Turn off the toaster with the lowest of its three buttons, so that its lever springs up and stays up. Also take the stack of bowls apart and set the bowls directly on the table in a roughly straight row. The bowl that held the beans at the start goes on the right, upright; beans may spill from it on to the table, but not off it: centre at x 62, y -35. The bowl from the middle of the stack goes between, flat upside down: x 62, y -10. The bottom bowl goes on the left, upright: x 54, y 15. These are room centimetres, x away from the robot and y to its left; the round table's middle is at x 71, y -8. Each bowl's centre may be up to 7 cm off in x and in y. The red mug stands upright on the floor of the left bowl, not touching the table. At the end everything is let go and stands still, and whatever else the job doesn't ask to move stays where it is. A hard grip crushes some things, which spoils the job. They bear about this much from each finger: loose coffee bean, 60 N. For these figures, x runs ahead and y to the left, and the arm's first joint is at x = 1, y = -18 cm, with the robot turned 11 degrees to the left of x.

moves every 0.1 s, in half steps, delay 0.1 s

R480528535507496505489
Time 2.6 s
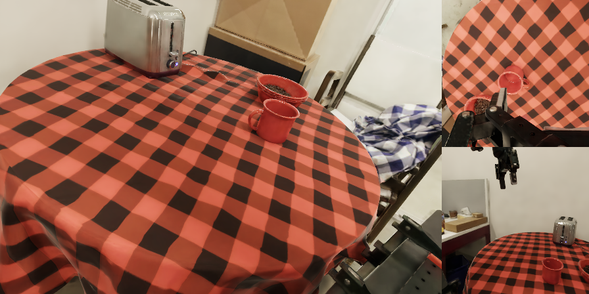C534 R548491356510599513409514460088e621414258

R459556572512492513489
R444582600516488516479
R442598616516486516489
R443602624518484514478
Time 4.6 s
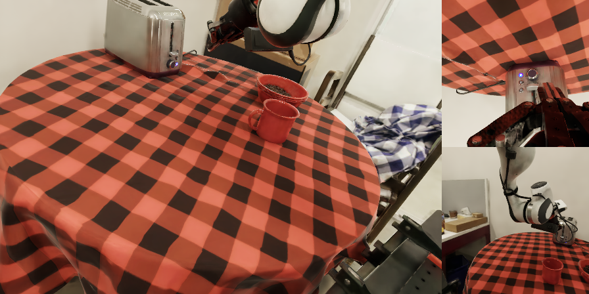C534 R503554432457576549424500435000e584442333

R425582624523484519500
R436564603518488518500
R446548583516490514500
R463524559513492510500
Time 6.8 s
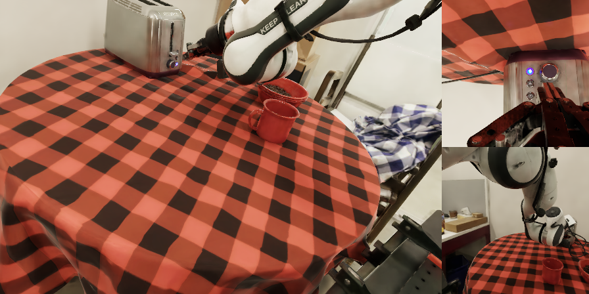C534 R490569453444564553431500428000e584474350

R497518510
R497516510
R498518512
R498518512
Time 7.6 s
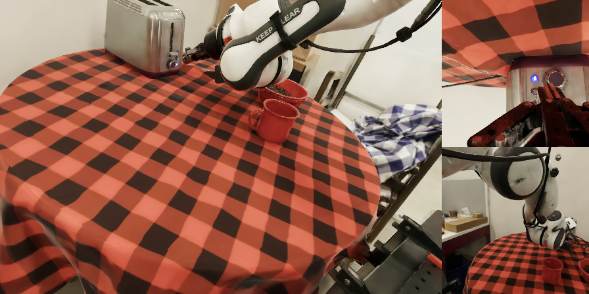C534 R490572455444563554431500428000e584479352

R498520512
R496520513
R498518512
R496520513
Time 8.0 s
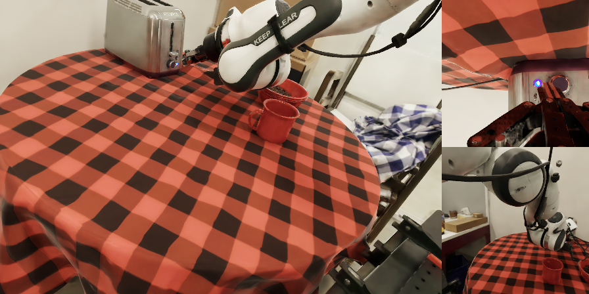C534 R490574457444563554431500428000e584482352

R496520513
R495520511
R495520511
R494520513
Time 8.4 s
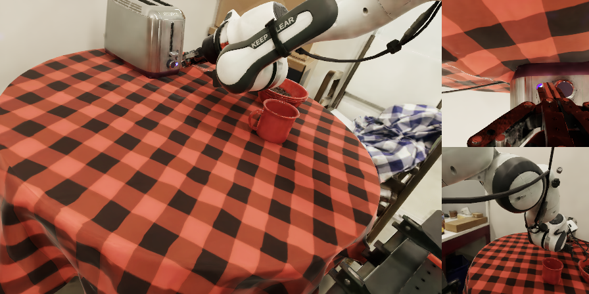C534 R489576458444563554431500428000e584485352

R493518511
R492516513
R490516513
R489514511
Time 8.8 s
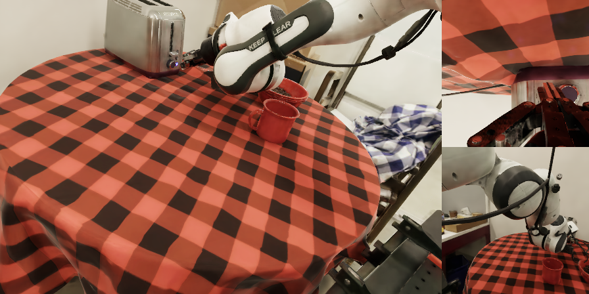C534 R489578460444563554431500428000e584488353

R487514512
R485514510
R487514510
R485514510
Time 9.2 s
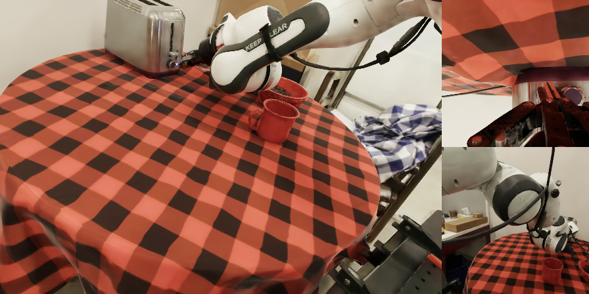C534 R487579461444563554431500428000e584491353

R481514510
R481512508
R481512508
R483512506
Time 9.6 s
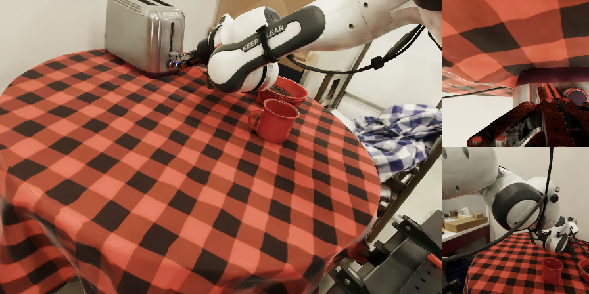C534 R486580463444563554431500428000e583494353

R480512504
R480510504
R500500500500500500500
R500500500
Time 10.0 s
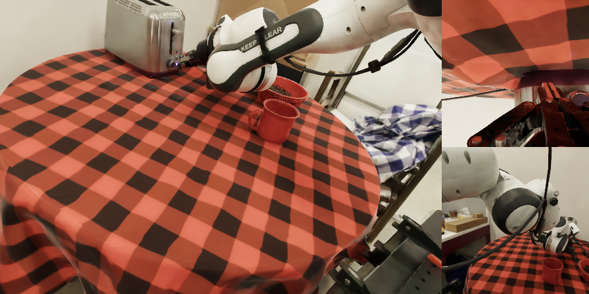C534 R486581464444563554431500428000e583496352

hold
hold
R510492487
R519488475
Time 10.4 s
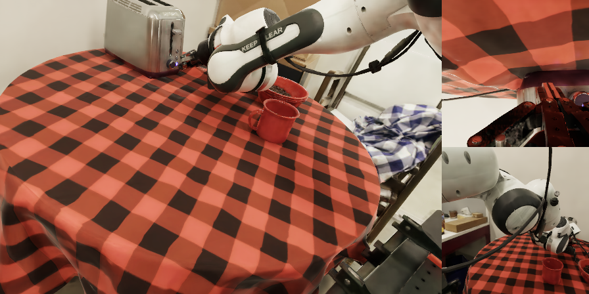C534 R487581464444563554430500428000e584496353

R526488468
R539472461
R551456455495500495500
R545460460495500495500
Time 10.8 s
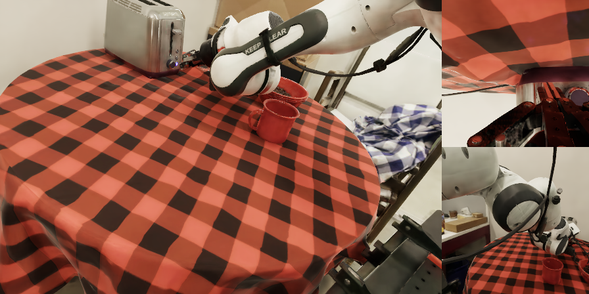C534 R488579463442560555431500428000e585493353

R540472467493502493500
R531486472491502495500
R525496477491502495500
R520502479492504497500
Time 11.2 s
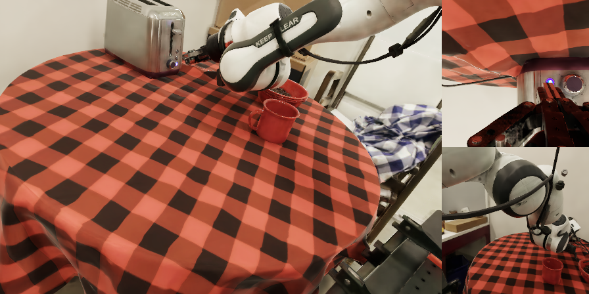C534 R491574460443561555432501427000e587485353

R518502482494504497500
R512500484494502497500
R508500487
R501502490
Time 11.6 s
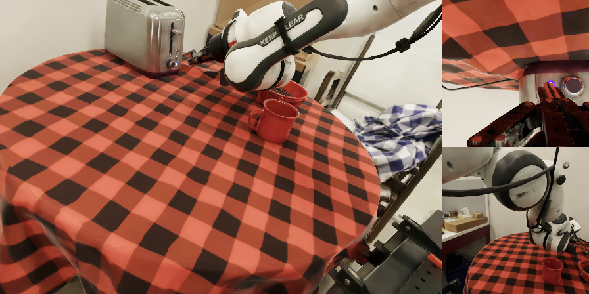C534 R494574459444563554431500428000e588482353

R499504492
R498506496
R496506501
R496504502
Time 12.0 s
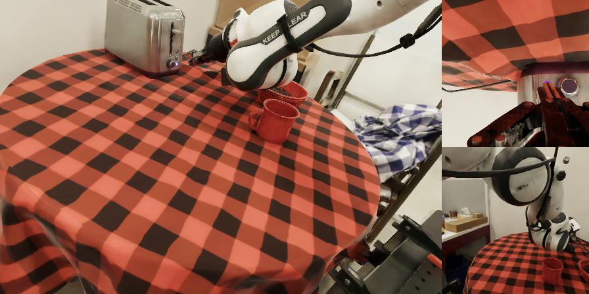C534 R494574458444564553431500428000e588480353

R497502504
R497502504
R497500504
R497500504
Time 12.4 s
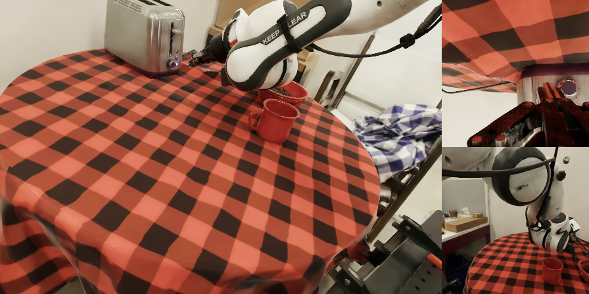C534 R494574457444564553431500428000e588480353

R497500506
R497500506
R497500506
R499502504
R498502502
R498504502
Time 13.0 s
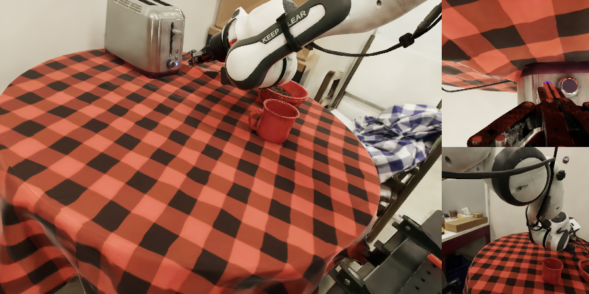C534 R494574458445564553431500428000e588480353

R498504500
R513486460503494492514
R530466418506486481506
R547446377506480471509
R564428351506476465500
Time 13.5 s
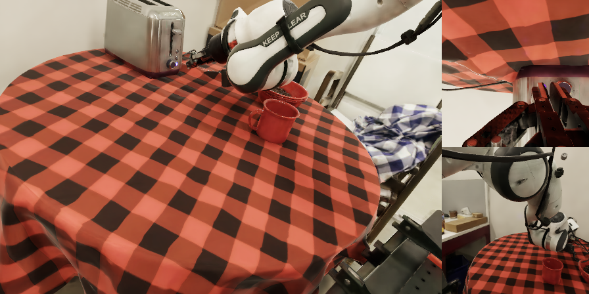C534 R494574454445565553434505425009e586476351

R582414338503476461511
R600410332503476459506
R614412332503476459510
R624416333505476457505
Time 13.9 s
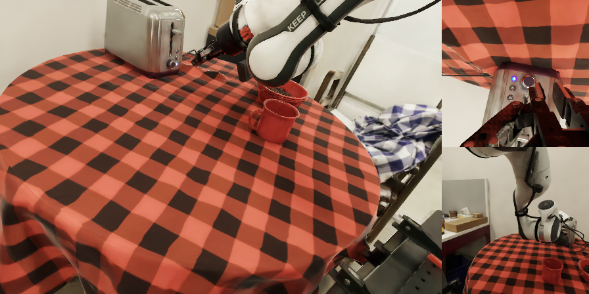C534 R499565437450571549445518418018e585455342

R633420340505476457510
R638422346505476457506
R648424360505474457510
R655424374505474457506
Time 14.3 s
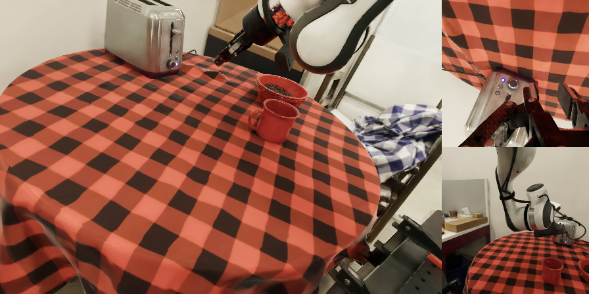C534 R514554420459578547459530414030e589435328

R657434400505474461510
R629450423504478469506
R618460441504480471505
R596474450503482475500
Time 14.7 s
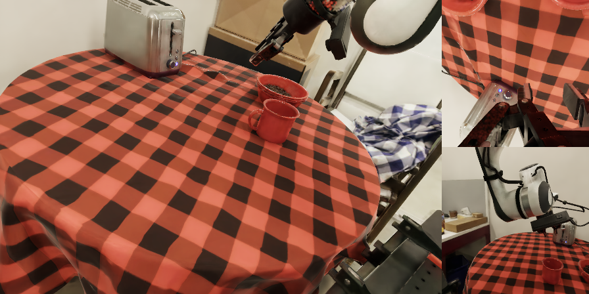C534 R533545411467583545473537411040e602423316

R603482467505480473500
R588488475503482477500
R605490487505480473500
R581496486503484477500
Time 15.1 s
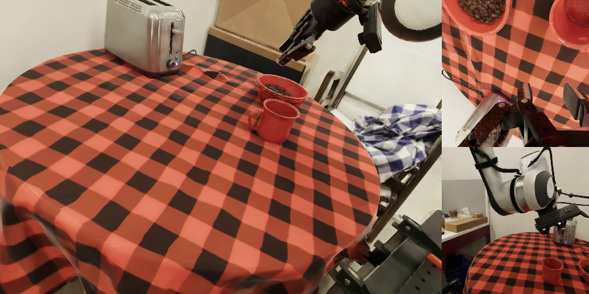C534 R546541410472585544484541410041e611419310

R596508508504482471500
R608522529506478467500
R599544550506474465500
R570540546506478471500
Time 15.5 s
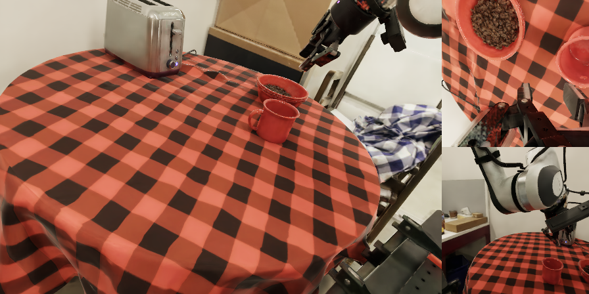C534 R561543413481588544496544410041e615419309

R548562560505478473500
R514586561501482480500
R496606565502484482500
R481602557501488490500
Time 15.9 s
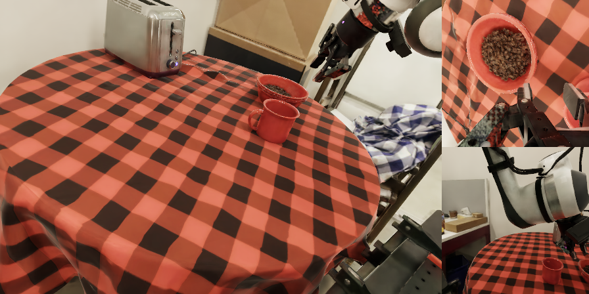C534 R572551422490588545512546412041e616423318

R476592547499492496500
R476560531
R480530519
R483508508
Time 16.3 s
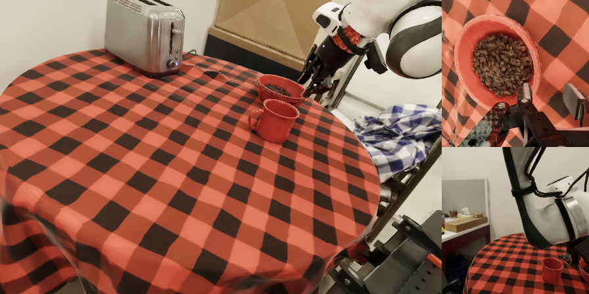C534 R572564428492589545517545412041e614431330

R484496500
R485494494
R485496490
R487496490
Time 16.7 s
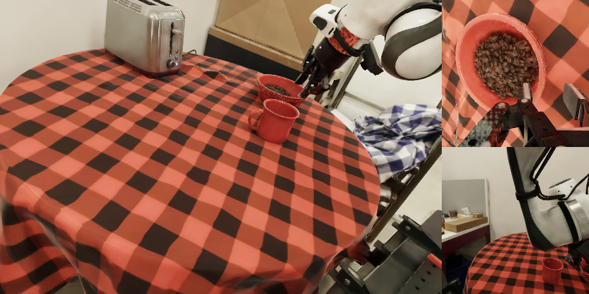C534 R571565430492589545517546413041e614433331

R493496491
R497496492
R501496494
R501498494
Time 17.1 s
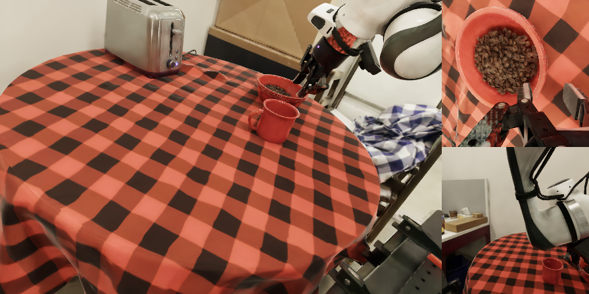C534 R569565430491589545517546413041e613433331

R503498494
R503498494
R505498495
R504496498
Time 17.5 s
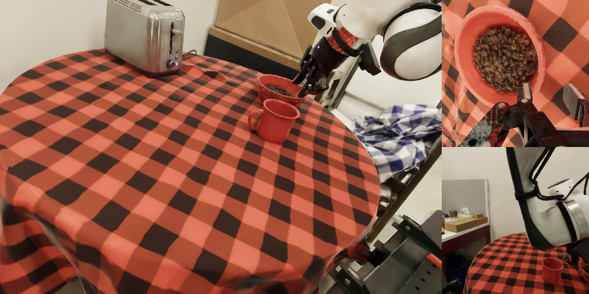C534 R569565429490589545517546413041e613433331

R504496498
R502496500
hold
hold
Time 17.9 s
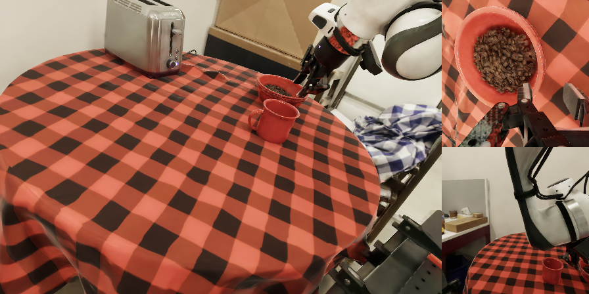C534 R569564429490589545517546413041e613433331

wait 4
R500526516
R502552532
R502552534
R497564543500500500495
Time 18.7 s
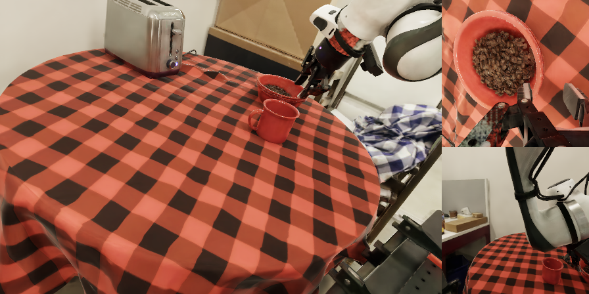C534 R571566429491589545517546413041e613433332

R488568548500500502495
R484570548
R480572551
R483556540
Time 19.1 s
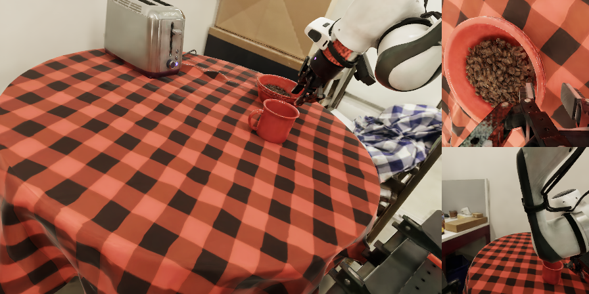C534 R572573433491589544516545412036e613439337

R484540534
R487526526504498499464
R491516521504498499464
R492512517504498499467
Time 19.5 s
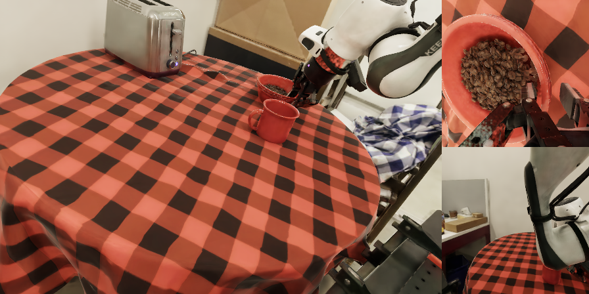C534 R571578435491589544516545412029e612443341

R492512515502498500477
R492514513502498500486
R493512511500498500490
R495510509500498500490
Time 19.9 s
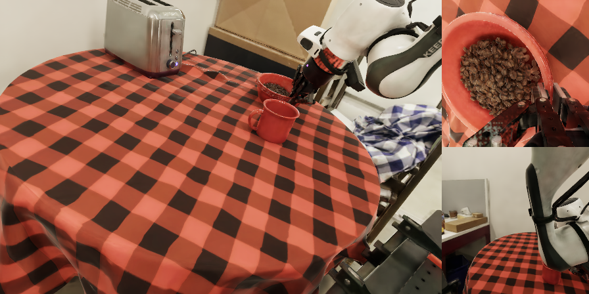C534 R570578436491589545517546413011e611444341

R499510504500500500490
R498510502
R500510500
R500508498
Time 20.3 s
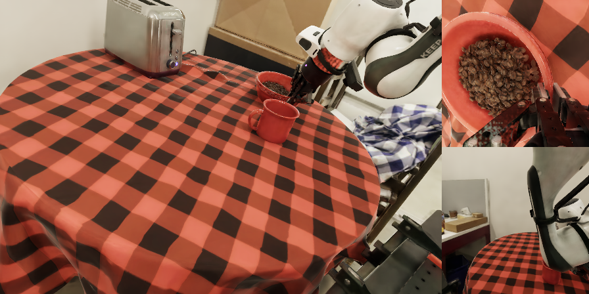C534 R569578438490588546517547413010e611444342

R501508496
R501508496
R501508496
R501508496
R501508496
R501494496
R501478496
R501448496
R501418496
R503420494
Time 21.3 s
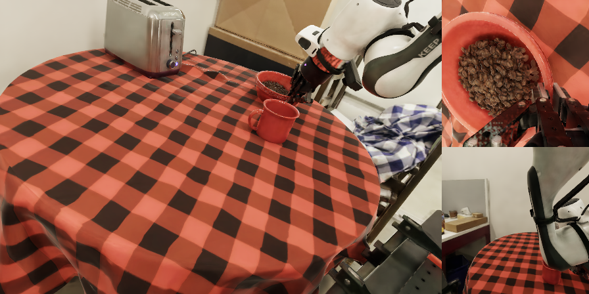C534 R569578438490589545516546413010e611444342

R511428489
R516442482
R516452480
R514456482
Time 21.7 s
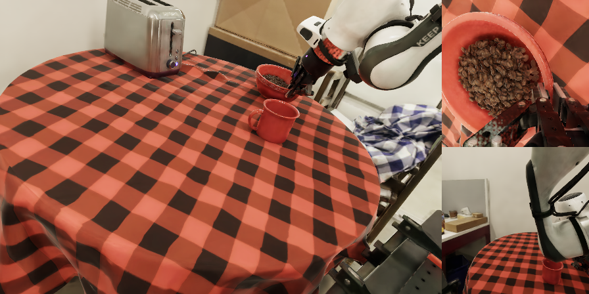C534 R568573439489589545515546413010e613443340

R512456484
R512456486
R511462491
R507472495
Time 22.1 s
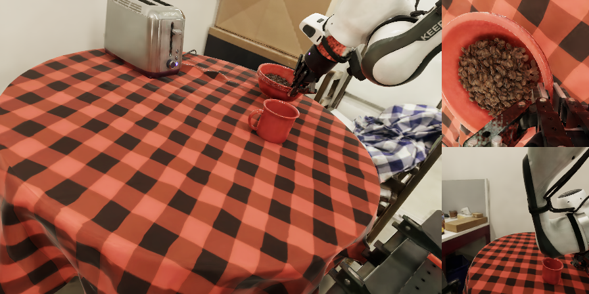C534 R569571438490589544516546412010e614440338

R504484498
R498494502
R497502504
R497506506
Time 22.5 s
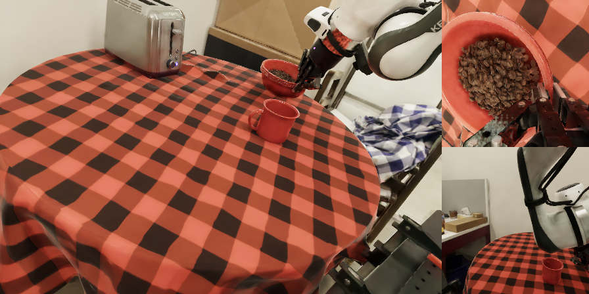C534 R570567436491589545517546413010e614437336

R497506506
R461494495500506502490
R426482485498512502490
R385478468498518502490
R359474455500524502490
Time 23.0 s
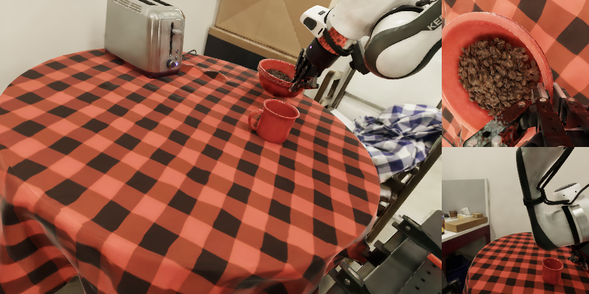C534 R565567435491589544515545412010e612437335

R352472446502526500490
R356474444502528500490
R368478442502530500490
R376482441502530502490
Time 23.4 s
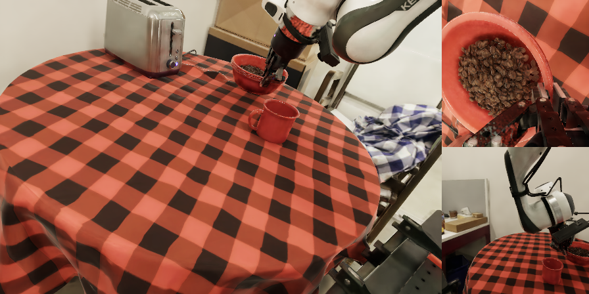C534 R542565425495590543506543410010e601435332

R378486441504530501490
R377490439504530501490
R377492437504530501490
R377494433504530501490
